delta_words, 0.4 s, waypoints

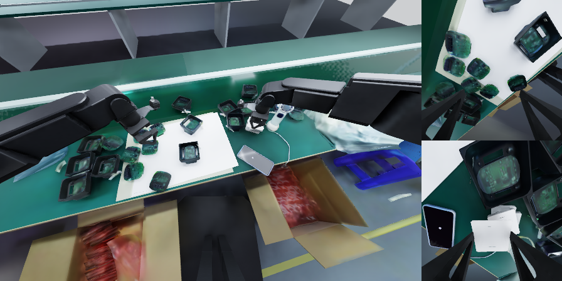R 219 465 370, 1 100 2, 33 -2 94, 64. L -253 384 244, 0 100 0, 77 0 -64, 99. Base. Camera 551, 0 87 49, 100 0 0

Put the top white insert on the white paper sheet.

R left 150 down 9 near 42 tipnear 1 ccw 5 tipleft 1 close 1 L open 1 B500500500
